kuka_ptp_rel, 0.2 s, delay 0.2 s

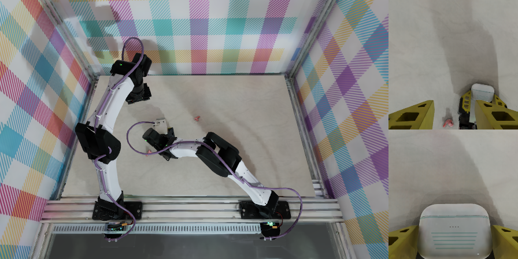R joints 60 138 94 0 37 33, 376 148 15, 81 18 -56, 21 -98 -1, 59. L joints -18 116 124 -85 -16 -34, 418 224 218, 29 20 -94, 35 -93 -9, 35. Camera -150 -24 942, 50 1 -87, 0 -100 -1

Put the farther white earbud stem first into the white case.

R: GRIP(24.3)
L: PTP_REL {A1 -0.17, A2 -0.10, A3 -0.20, A4 0.15, A5 0.03, A6 0.11}
L: GRIP(35.7)
